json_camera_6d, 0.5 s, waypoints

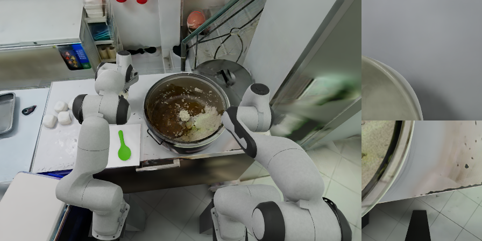R 286 26 1034, -2 51 86, 100 5 -1, 46. L -357 -192 1397, -15 64 76, 60 -55 58, 3. Camera 1478, 2 -50 -86
{"right": {"position": [0.286, 0.026, 1.034], "rotation": [0.043, -0.860, 0.508, 0.999, 0.046, -0.007], "gripper": 0.046}, "left": {"position": [-0.357, -0.192, 1.397], "rotation": [-0.785, -0.543, 0.298, 0.600, -0.548, 0.582], "gripper": 0.003}}

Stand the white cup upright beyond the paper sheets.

{"right": {"position": [0.287, 0.026, 1.034], "rotation": [0.043, -0.860, 0.509, 0.999, 0.045, -0.009], "gripper": 0.046}, "left": {"position": [-0.357, -0.178, 1.424], "rotation": [-0.786, -0.542, 0.296, 0.599, -0.550, 0.582], "gripper": 0.000}}
